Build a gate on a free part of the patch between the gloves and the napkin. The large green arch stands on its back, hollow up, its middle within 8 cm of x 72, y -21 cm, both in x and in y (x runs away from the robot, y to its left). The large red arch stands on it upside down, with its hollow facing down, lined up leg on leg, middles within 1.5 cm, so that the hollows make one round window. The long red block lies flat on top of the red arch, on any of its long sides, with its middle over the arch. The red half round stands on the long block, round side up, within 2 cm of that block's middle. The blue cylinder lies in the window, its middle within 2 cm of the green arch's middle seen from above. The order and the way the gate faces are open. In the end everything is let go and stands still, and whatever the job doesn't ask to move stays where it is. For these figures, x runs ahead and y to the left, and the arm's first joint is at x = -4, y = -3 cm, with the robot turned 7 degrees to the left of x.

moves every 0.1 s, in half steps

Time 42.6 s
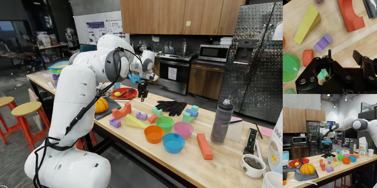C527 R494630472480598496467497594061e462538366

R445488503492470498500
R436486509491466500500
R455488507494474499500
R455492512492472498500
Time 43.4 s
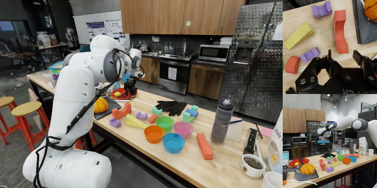C527 R471628476478597488442497581061e457539369

R488508512493482497500
R492506512493484497500
R495506511494486495500
R506504507494490495500
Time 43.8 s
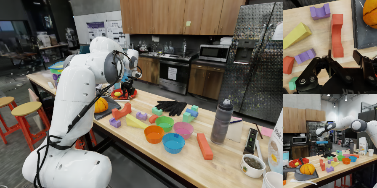C527 R466629477478597486437497577061e456541371

R511508505494492495500
R514514502494494495500
R517518501494494495500
R517520501495494496500
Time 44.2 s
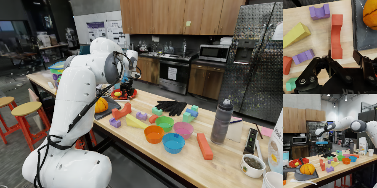C527 R465630478478596485435497576061e456542372

R516522503496494494500
R516516503496496494500
R518510504496498494500
R520506505496498494500
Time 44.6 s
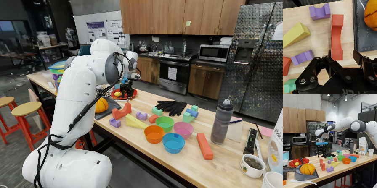C527 R465632477478596484434498575061e456543373

R520504505499498493500
R520504505499498493500
R520504505499498493500
R517504506498498495500
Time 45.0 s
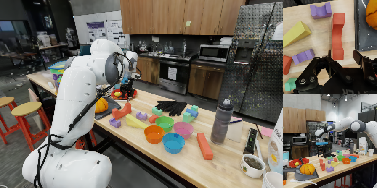C527 R466632477480597483434499575061e456543373

R514504504
R510504502
R505502498
R502498496
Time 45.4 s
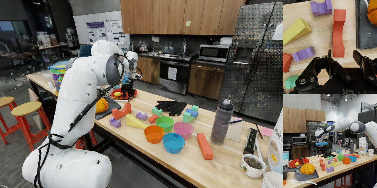C527 R467633478481597483434500575061e456544374

R500496496
R500496496
R499498497
hold
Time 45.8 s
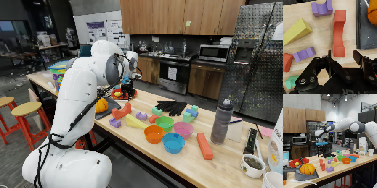C527 R467633478481597483433501575061e456544374

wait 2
R499514497
R499528497
R499556497
R499580497
R500588500
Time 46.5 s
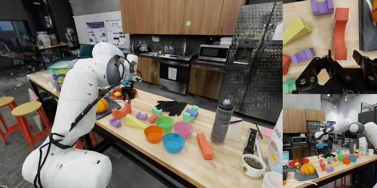C527 R467639477481596481433502574061e456546376

R499586502
R497568501
R497552501
R496530503506502501460
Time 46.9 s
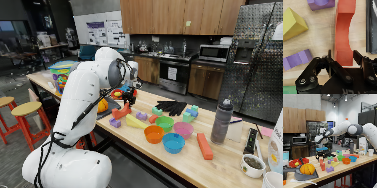C527 R468650477481596480433502574059e457549378

R496516503506502501460
R496506503506502501460
R496504503506502501460
R496482503506502501461
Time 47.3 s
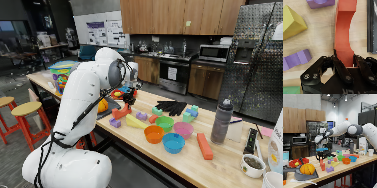C527 R468650478481596481433502574036e456549378

R496462500506502501464
R495430496509504495464
R494402488511506490465
R493390477519510478490
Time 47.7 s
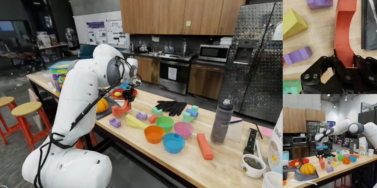C527 R468642479484598486433500575035e455545375

R494392466526514468490
R492410456530516461490
R490430447530518459490
R490446442530518459490
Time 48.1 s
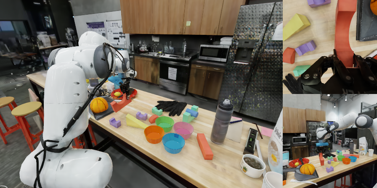C527 R468628478503600501438500578035e450533362

R493456441533518458490
R496460443533518458490
R495462445533518458490
R494464448532518460490
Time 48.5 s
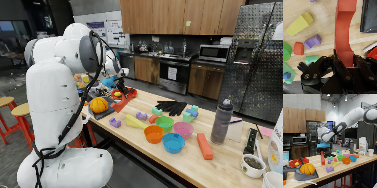C527 R468623473527595516444502583035e445524350

R494464453532518460490
R495468455532516460490
R495470460531516457490
R496474463531516457490
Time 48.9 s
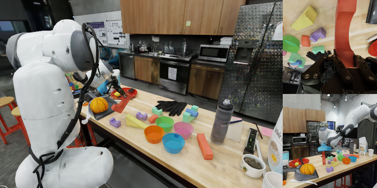C527 R467619469547585525449503586035e444521342

R497476463531516457490
R500478462530518456490
R502478463529518454490
R501480465528518451490
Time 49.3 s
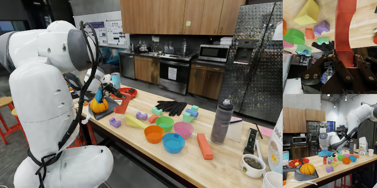C527 R467619464566568532455502589035e442520339

R499484469528518451490
R498492472528516451490
R498500477526516450490
R499508484523514456490
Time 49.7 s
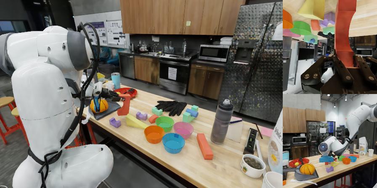C527 R467618458583545533462503593035e438521341

R498512490521512461490
R498508499517508473490
R500506504513506482490
R500502509510504489490
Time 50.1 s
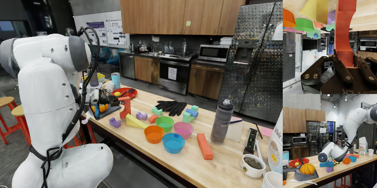C527 R466623456590531531466503594035e435524348

R499500511511502492490
R498500514510502494490
R496502514510502494490
R496498514507502494490
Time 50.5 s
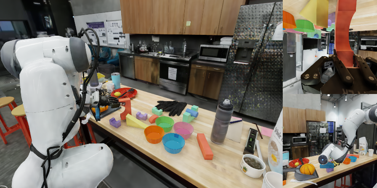C527 R467625455591529531467502594035e434525350

R496494514507502494490
R495488515507500494490
R495486515509500495490
R495484515509502495490
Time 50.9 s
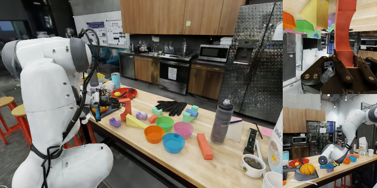C527 R467626455591528531467502594035e434526351

R496486514509502495490
R495490511506502496490
R498494510
R500498504
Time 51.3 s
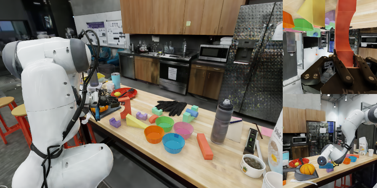C527 R466624457591525531468500595035e433526352

hold
hold
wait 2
R503512499
R500524500
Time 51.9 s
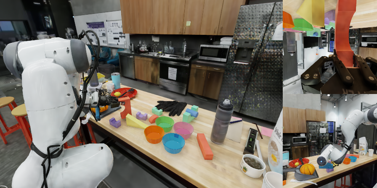C527 R466624457592525531468500595035e433526352

R500532500
R499536502
R499526502
R498516504
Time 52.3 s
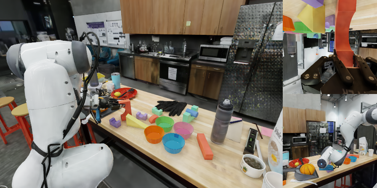C527 R466629457592525531468500595035e432528355

R498508504500500500540
R499506502499500502540
R499506502499500502540
R499506502499500502537
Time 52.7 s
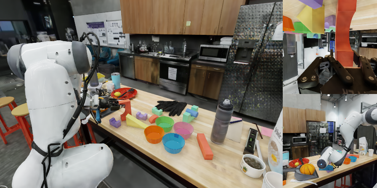C527 R466629457592525531468500595051e432528355

R500504500498500508529
R500502500496500514520
R500500500492500527512
R501496498487500541500
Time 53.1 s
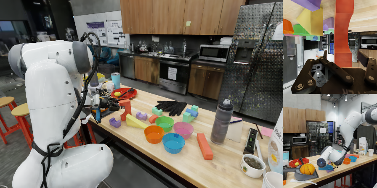C527 R466630458590530530468499595080e434528354

R503488495483500550500
R501478494481498553500
R500476491481496555500
R496478489481496555500
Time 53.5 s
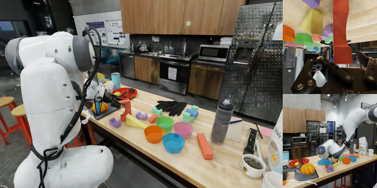C527 R467629459580554526470499595080e439524348

R494482488481496555500
R494486488481496555500
R494486493482494556500
R495486496483494554500
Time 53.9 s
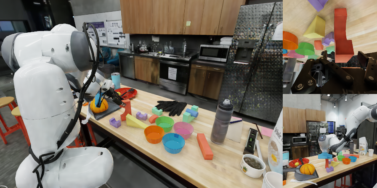C527 R467628458565573520471500596080e442521342

R496484498483494554500
R496484500485494555500
R495486502486494553500
R495486502488494554500
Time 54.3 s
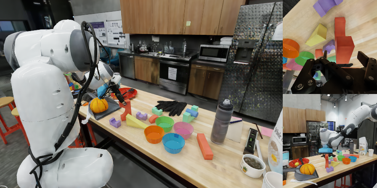C527 R468627457540591511471501596080e445521340

R494488504488494554500
R496488505488494554500
R497490505487496551500
R496494505484496552500
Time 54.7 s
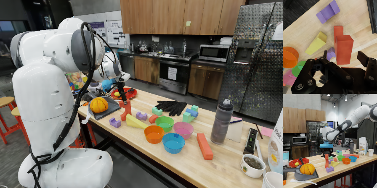C527 R468626457514599505470499596080e447521341

R495498506482496551500
R496500509482494551500
R497500512484494552500
R496500514484496552500
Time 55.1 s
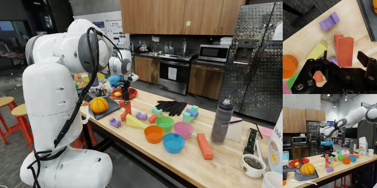C527 R467626456489599496470501595080e450524347

R496500514483496554500
R495500515483496554500
R496500518485496555500
R498502519486496553500
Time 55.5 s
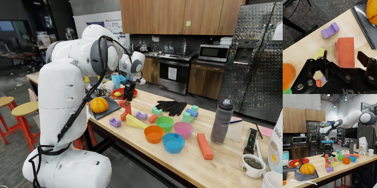C527 R467627455463592486470502595080e456529356

R498502519486496553500
R497502521486496553500
R497502521488498554500
R496502522488498554500
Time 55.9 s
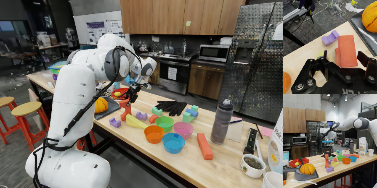C527 R468629455441578479469503595080e463538365

R496502522487498556500
R496500522487496556500
R498500523489496552482
R499500521489496550482
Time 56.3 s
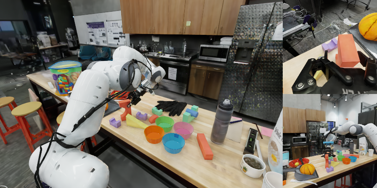C527 R468630455425560473469503595077e472548372

R499500521492498540485
R497498521494498532494
R495492520497498521500
R494488517499498511500
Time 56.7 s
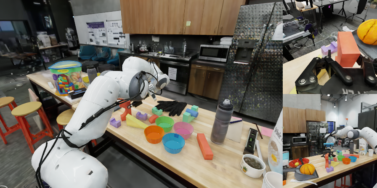C527 R468632456415544470467501594062e479560377

R492484516
R491482514
R490482511
R489486508
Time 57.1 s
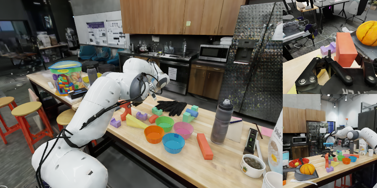C527 R468631457415543470466500594062e479562378

R490490506
R493496506
R494500504
R496502503
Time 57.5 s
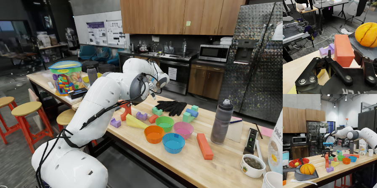C527 R468630458415542470467500594062e479562378

hold
hold
hold
hold
hold
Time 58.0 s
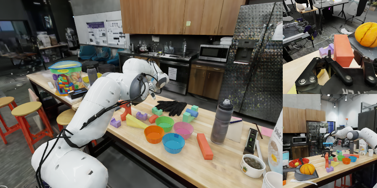C527 R467630458415542470467500594062e479563378

hold
hold
hold
hold
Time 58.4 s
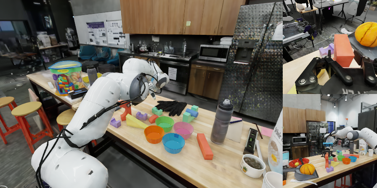C527 R467630458415543470467501594062e479563379

R499500497500500500460
R501500498500500500460
R501500498500500500460
R501500498500500500460
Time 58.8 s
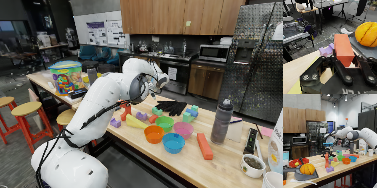C527 R467630458415543470467501594038e479563379

R499500497500500500460
R498500499500500500464
R498500499500500500464
R498500499500500500465
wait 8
R501480498
R501460498
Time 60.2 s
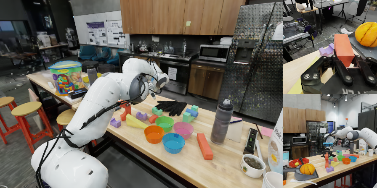C527 R467630458415543470467501594035e479562378

R503418499
R507380499
R521362499504500491490
R535358497506500483490
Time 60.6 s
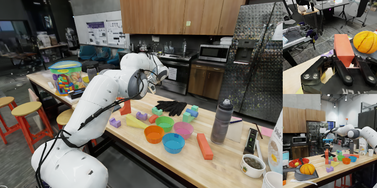C527 R467615458416544469466500594035e478558376

R554378493510496474490
R570400487512494466490
R587440484513492458490
R596466484515490454490
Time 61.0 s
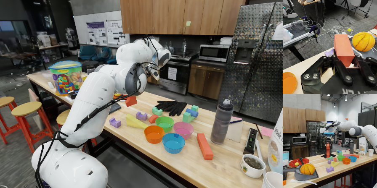C527 R475600457423557471464499593035e477553373

R601488484517488450490
R603502484520486449490
R603510489524486449490
R603514489527484448490
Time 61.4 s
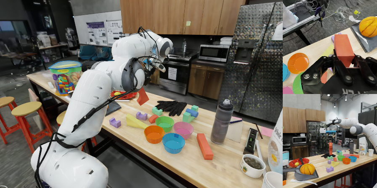C527 R489598454440576473460501592035e475548370

R603518484526484450490
R601520479525484452490
R570516478519486465490
R569518475518486467490
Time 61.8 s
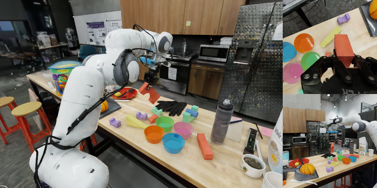C527 R505600453462591481455500589035e471540364

R576524476520486463490
R566522478517486468490
R569522475517484468490
R576524476521484466490
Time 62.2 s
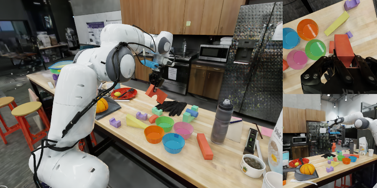C527 R517603451477597487452500588035e468534359

R570522478520484467490
R573524477520484467490
R577524477520482467490
R576522479520482467490
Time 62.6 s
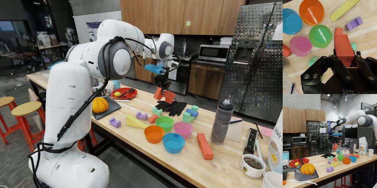C527 R529607449493600496448499585035e466530353

R579524478519482469490
R583524479519480469490
R587524479520480467490
R563514483514484476490
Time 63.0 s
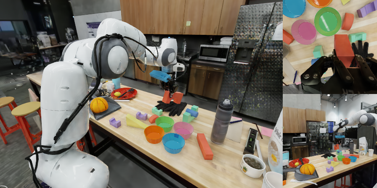C527 R542612446506600505443499582035e465527349

R563512483514482476490
R570512489516482475490
R584514487518480471490
R568512488513482477490
